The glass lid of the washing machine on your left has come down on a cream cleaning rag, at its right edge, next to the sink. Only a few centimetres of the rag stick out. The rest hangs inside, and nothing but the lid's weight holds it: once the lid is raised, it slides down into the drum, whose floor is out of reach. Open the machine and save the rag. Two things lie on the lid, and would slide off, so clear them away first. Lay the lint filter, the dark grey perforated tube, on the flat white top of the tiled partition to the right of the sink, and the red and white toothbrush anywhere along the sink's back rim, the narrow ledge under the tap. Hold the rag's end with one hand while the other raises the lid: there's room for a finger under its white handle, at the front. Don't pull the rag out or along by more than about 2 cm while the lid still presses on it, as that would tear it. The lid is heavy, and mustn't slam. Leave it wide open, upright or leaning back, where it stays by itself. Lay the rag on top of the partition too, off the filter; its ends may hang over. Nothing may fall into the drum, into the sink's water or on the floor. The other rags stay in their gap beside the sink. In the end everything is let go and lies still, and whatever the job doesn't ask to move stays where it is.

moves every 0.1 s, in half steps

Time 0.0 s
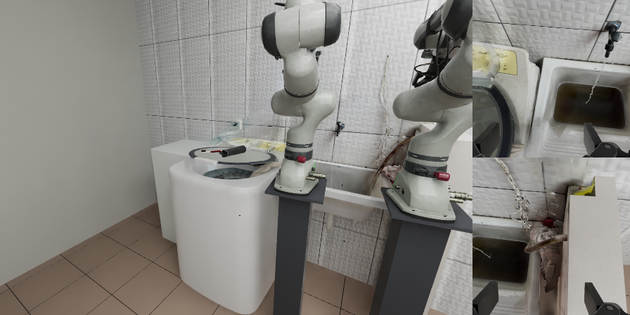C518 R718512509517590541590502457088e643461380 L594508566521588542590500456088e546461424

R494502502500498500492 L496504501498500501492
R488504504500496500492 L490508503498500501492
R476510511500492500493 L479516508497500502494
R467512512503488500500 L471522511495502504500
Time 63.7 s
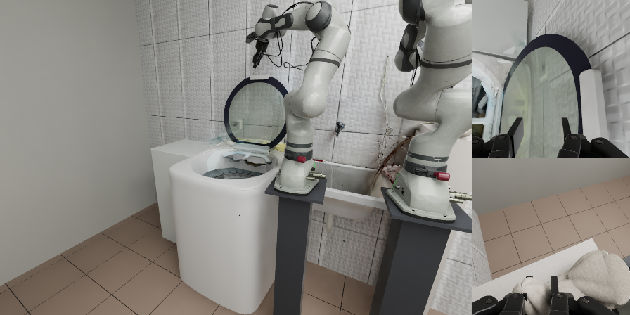C518 R731529477527581448419489442022e642440419 L534466649480578559548455575044e596442504

R511520514494500502490
R508518511494500502490
R507518510494500502490
R507526512494500505490
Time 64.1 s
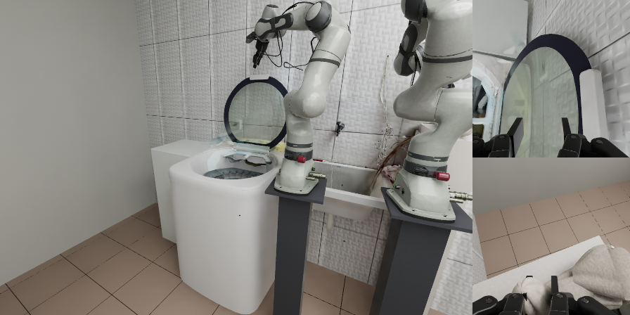C518 R733533480526580445420486442022e647438425 L534466649480578559548455575044e596442504

R505524506494502505490
R501520504
R498518504497502502490
R498520504
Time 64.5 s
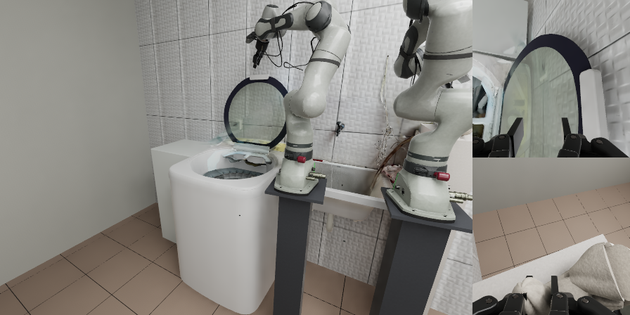C518 R734535480525579443420483442022e650436428 L534466649480578559548455575044e596442504

R498522504497502502490
R498520504
R496520505497502502490
R498514504
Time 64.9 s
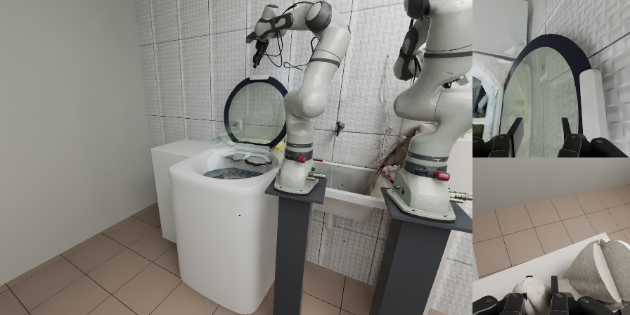C518 R734537481524578442420481443022e652436431 L534466649480578559548455575044e596442504

R497512502
R495510504
R495510504
R495510504
R495510504
R495510504
R495510504
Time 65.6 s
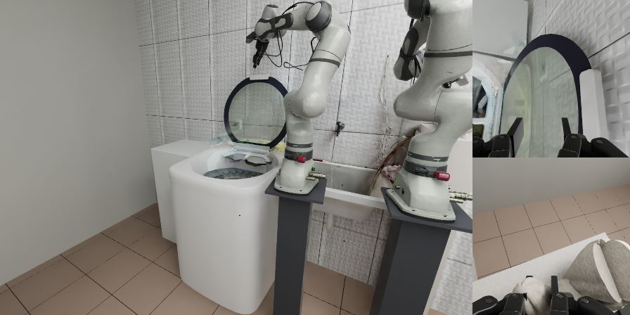C518 R734537481524577441420481443022e653436431 L534466649480578559548455575044e596442504

R495510504501500502531
R495510504501500502531
R495508504501500502531
R493508498498502501522
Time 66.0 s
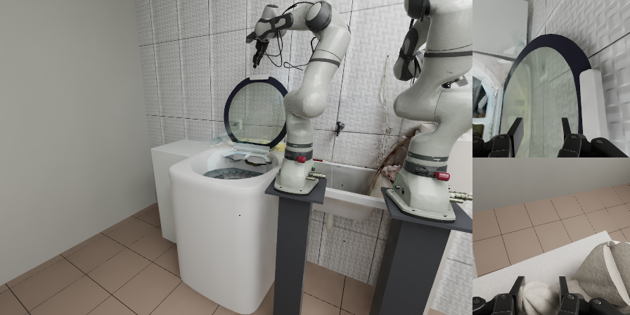C518 R734538481523578442420481443039e653436431 L534466649480578559548455575044e596442504

R497504500498502501513
R500500500500500500505
R501492502
R501488502
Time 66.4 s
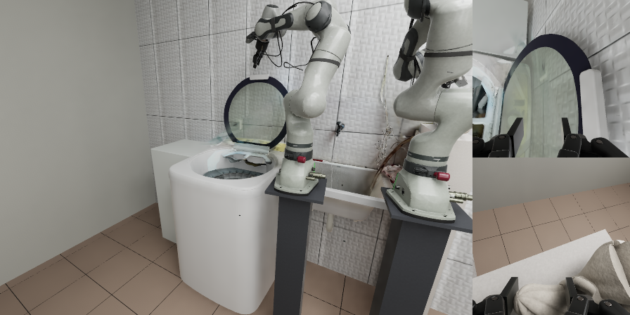C518 R734538482523578442420481443052e653436431 L534466649480578559548455575044e596442504

R499478506
R496472508
R496458511
R493450510501500502500
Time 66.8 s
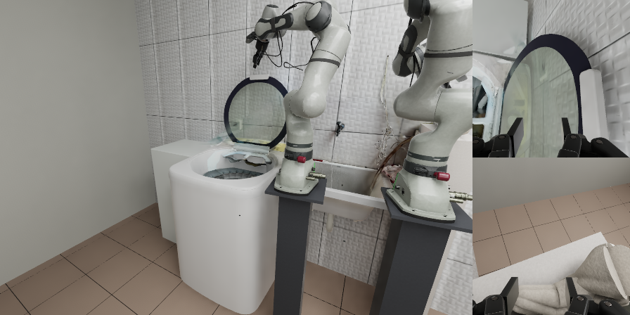C518 R733532484523578442420481443052e652436430 L534466649480578559548455575044e596442504

R494446509511500504500
R495446506516500505500
R496448498523498508500
R495452496526498511500
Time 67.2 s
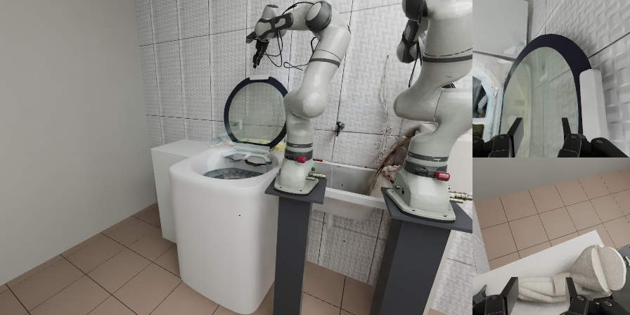C518 R732522485520585451421485441052e647438425 L534466649480578559548455575044e596442504

R498452497531498512500
R499450496534498512500
R498450497536498511500
R496450495536498511500
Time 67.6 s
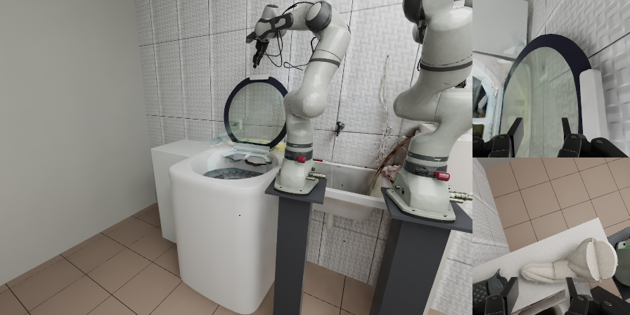C518 R732510484512597477422494437052e640442413 L534466649480578559548455575044e596442504

R498462497527498510500
R498470497520498507500
R497482500514498505500
R497484500510498503500
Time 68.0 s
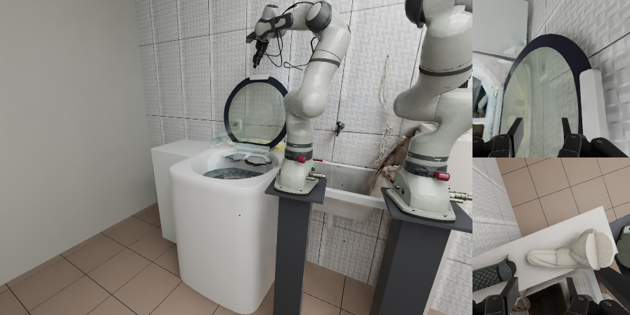C518 R731504484507599491423500436052e638445408 L534466649480578559548455575044e596442504

R499492498
hold
hold
hold
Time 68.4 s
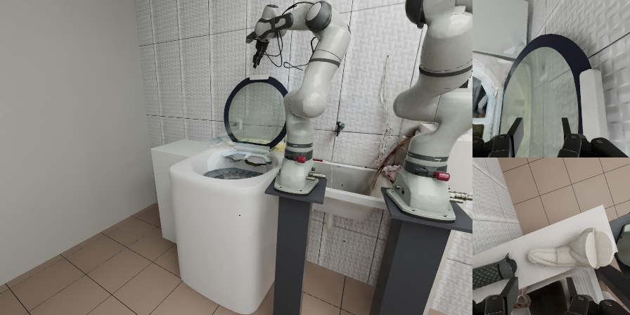C518 R731504484507599492423500436052e638445408 L534466649480578559548455575044e596442504

hold
hold
hold
hold
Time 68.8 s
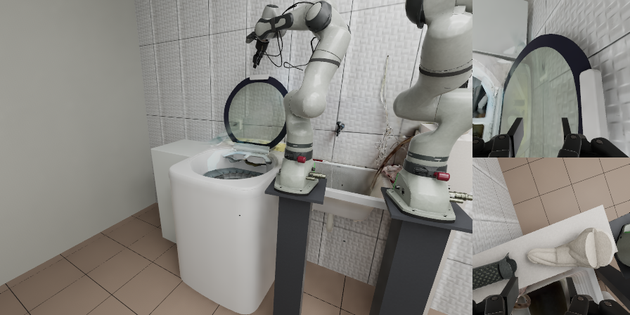C518 R731504484507599492423500436052e638445408 L534466649480578559548455575044e596442504

hold
hold
hold
hold
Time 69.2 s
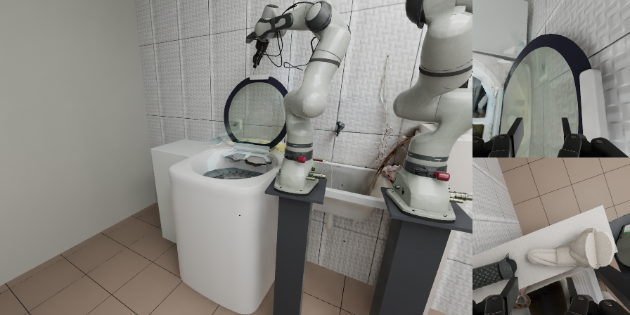C518 R731504484507599492423500436052e638445408 L534466649480578559548455575044e596442504

done
